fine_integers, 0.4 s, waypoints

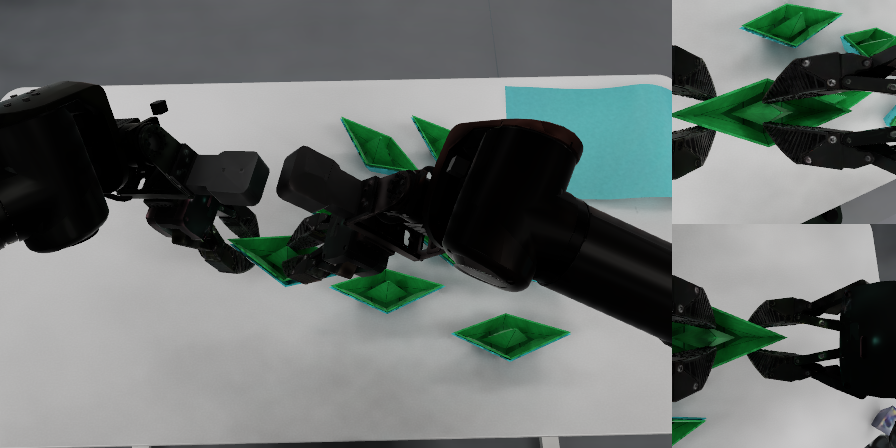R 429 62 153, 13 59 -80, 98 -22 0, 18. L 442 121 126, -9 -39 -92, -97 22 0, 21. Camera 152 1 857, 42 1 -91, 1 -100 0
42850,6169,15294,-20647,-16591,-6958,1774,44249,12080,12619,17443,-21939,3611,2144

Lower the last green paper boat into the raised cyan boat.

42869,6055,14357,-20681,-16560,-6930,1368,44249,12080,12619,17443,-21939,3611,1828
